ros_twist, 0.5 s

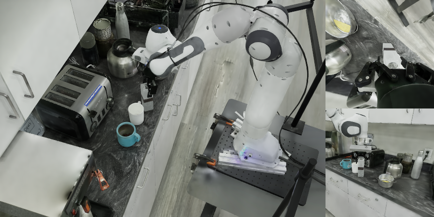R 510 34 121, 13 13 -98, -71 71 0, 73. Camera -20 952 1315, 27 -56 -78, -90 -44 0

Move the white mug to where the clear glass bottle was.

twist: {linear: {x: -0.011, y: -0.003, z: 0.104}, angular: {x: -0.02, y: 0.02, z: 0.04}}
gripper: {position: 0.072}
